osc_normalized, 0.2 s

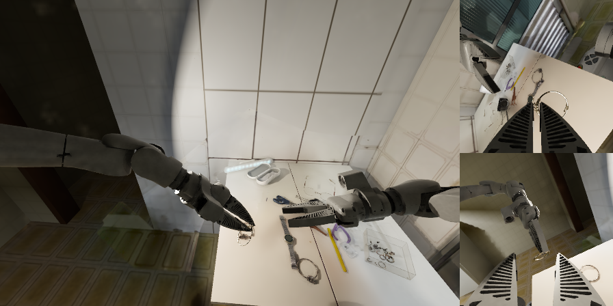R 388 -144 223, 0 97 -23, 87 -11 -48, 76. L 397 -33 171, -1 -73 -69, -47 61 -64, 12. Base. Camera 48 26 648, 84 0 -54, 0 -100 1

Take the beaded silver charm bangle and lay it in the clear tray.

[-0.028, 0.105, 0.015, 0.081, 0.015, 0.000, -0.29, -0.004, 0.044, 0.077, -0.150, 0.009, 0.005, 0.84, 0.000, 0.000, 0.000]
